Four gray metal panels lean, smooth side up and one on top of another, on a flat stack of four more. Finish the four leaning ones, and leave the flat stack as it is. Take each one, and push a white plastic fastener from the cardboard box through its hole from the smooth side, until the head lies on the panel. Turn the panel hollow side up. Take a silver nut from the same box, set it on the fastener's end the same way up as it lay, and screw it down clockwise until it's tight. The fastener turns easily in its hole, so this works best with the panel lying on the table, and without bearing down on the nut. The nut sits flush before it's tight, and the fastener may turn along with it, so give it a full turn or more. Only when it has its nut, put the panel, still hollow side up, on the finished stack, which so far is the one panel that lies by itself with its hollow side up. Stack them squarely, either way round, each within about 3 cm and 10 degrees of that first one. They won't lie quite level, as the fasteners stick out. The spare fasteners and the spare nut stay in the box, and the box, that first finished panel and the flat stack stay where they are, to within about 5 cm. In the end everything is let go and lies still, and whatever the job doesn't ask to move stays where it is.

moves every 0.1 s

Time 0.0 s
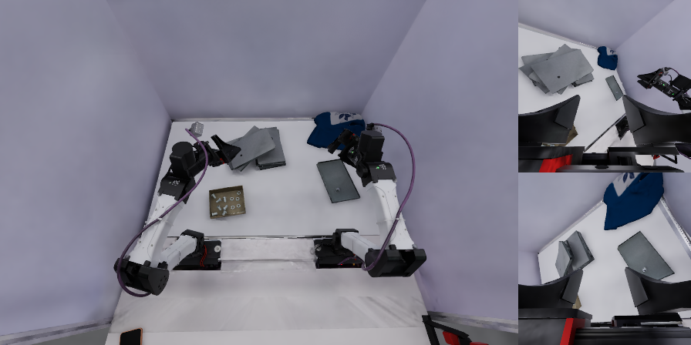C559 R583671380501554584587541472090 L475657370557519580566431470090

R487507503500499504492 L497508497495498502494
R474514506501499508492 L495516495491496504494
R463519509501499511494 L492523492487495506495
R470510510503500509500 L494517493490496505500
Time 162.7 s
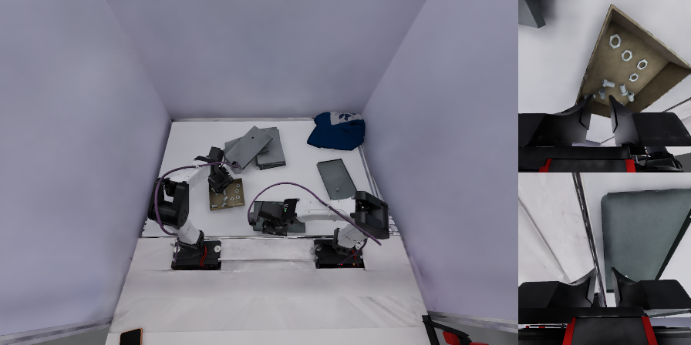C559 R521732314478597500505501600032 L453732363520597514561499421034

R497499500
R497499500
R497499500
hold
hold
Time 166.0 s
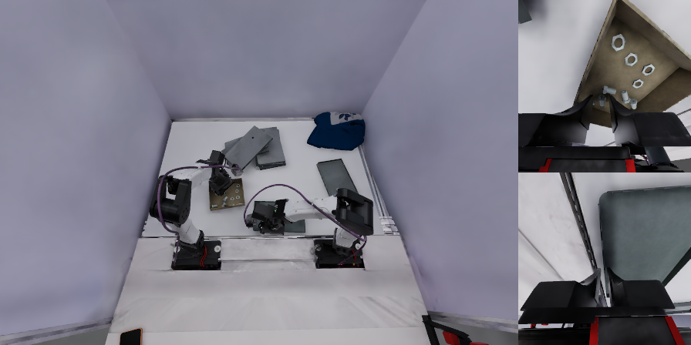C559 R521739314488599498506503600011 L453738363519597514562499422034

R500500500500500500486
R500500500500500500492
hold
R501500498
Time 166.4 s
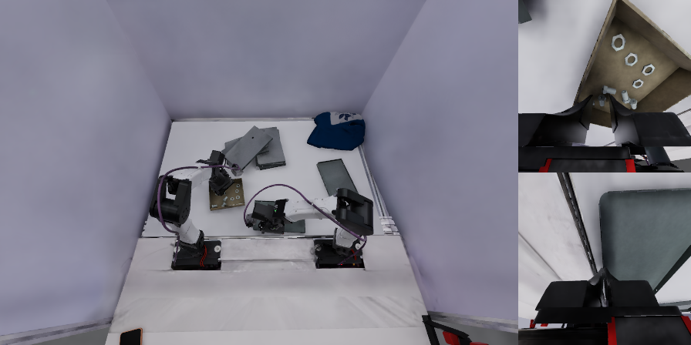C559 R521739315487599499506502600002 L453738363519597514562499422034

R501500498
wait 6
R501499499
R501497499
R501487499
R501478499
R503469502499501500499
R506464507500503501499
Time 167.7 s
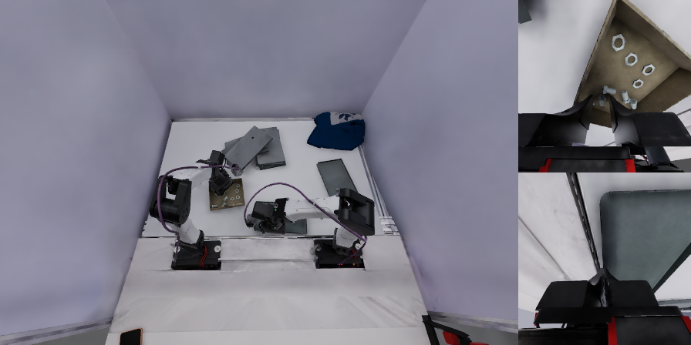C559 R522735313490599495507505600002 L453738363519597514562499422034

R508463516502506502499
R511465523503509503499
R519471529504513502499
R525476533504516501499
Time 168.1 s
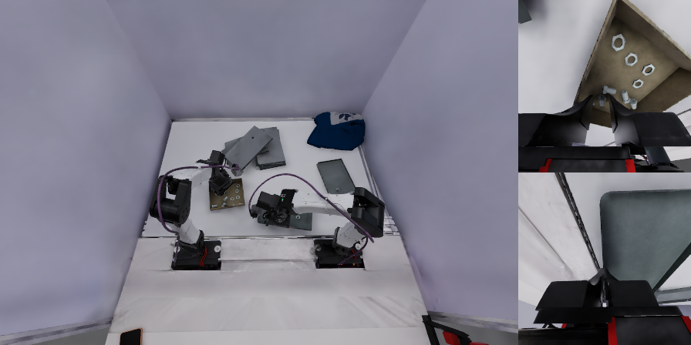C559 R527727319488599496518506598002 L453738363519597514562499422034

R528482537504518501499
R531487539504518501499
R527492533504515500499
R529495532504514500499
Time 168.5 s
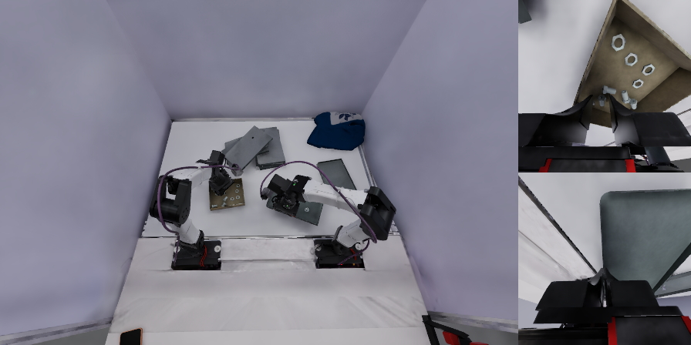C559 R535723330487599500539505592002 L453738363519597514562499422034

R531497531504514499499
R531498530504513499499
R532497533504514499499
R532497533504513499499
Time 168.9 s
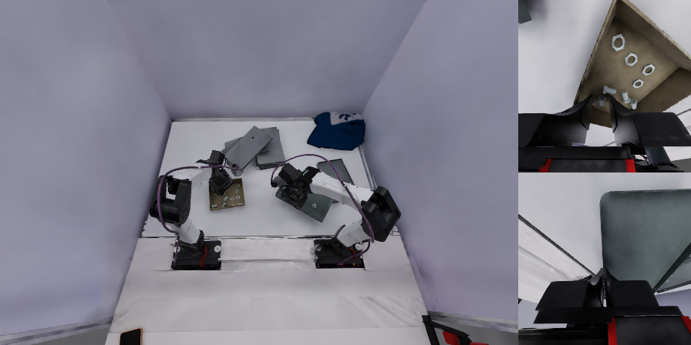C559 R543723339487599503556505583002 L453738363519597514562499422034

R531497531504512498499
R532496533504512498499
R531495535504512498499
R528495534505511499499
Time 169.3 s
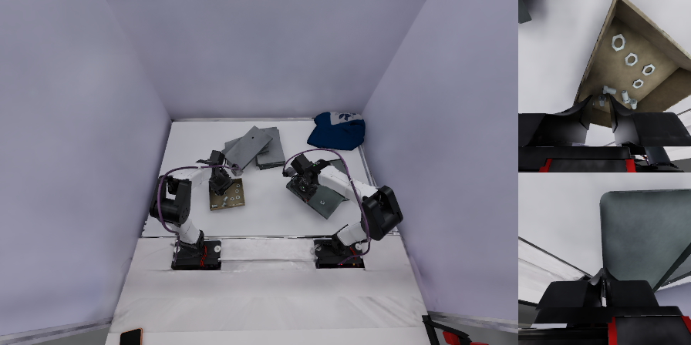C559 R553722347488599505571505571002 L453738363519597514562499422034

R528494538505512499499
R528495540505512498499
R526495540505511498499
R528495541505513498499
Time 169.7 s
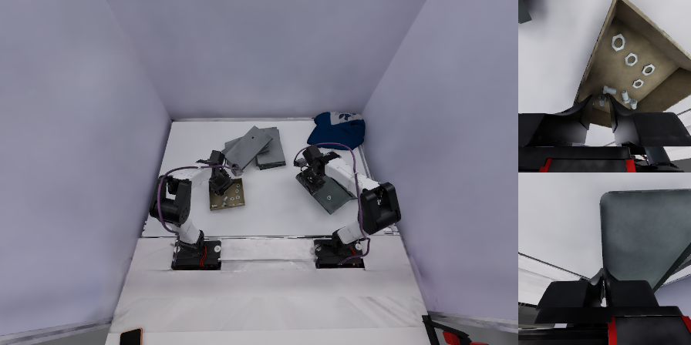C559 R562722356490599507582505557002 L453738363519597514562499422034

R530495541505513498499
R529494540505512498499
R530495541505514498499
R530496540504514497499
